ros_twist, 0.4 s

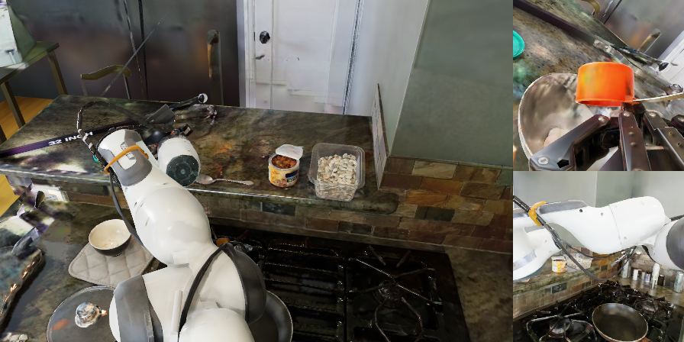R 855 418 261, 83 44 -34, 55 -68 48, 5. Camera -46 -3 882, 78 14 -61, 18 -98 0

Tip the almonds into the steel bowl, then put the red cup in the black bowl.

twist: {linear: {x: -0.084, y: 0.058, z: 0.101}, angular: {x: -0.80, y: -0.23, z: 0.46}}
gripper: {position: 0.000}
